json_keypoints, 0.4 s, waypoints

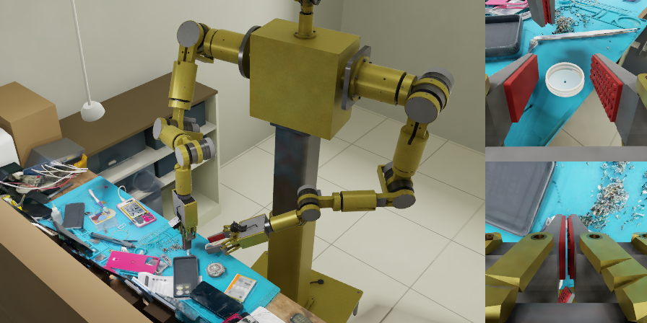R 447 -159 41, 0 -2 -100, -45 -89 2, 1. L 390 -103 22, 43 -79 -43, -88 -47 0, 44. Base. Camera 1492 700 1283, -70 -43 -56, -53 85 0
{"right": {"points": [446.8, -156.4, 161.2, 452.0, -149.3, 41.0, 442.3, -168.2, 41.3]}, "left": {"points": [338.7, -7.8, 74.1, 361.8, -118.3, 22.3, 418.6, -87.8, 22.5]}, "base": [0.0, 0.0, 0.000]}

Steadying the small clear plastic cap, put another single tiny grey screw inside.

{"right": {"points": [461.5, -166.4, 156.3, 468.7, -154.2, 36.0, 454.2, -182.4, 36.5]}, "left": {"points": [338.7, -7.6, 74.1, 361.2, -118.5, 22.3, 419.1, -87.4, 22.5]}, "base": [-0.3, -0.2, 0.000]}
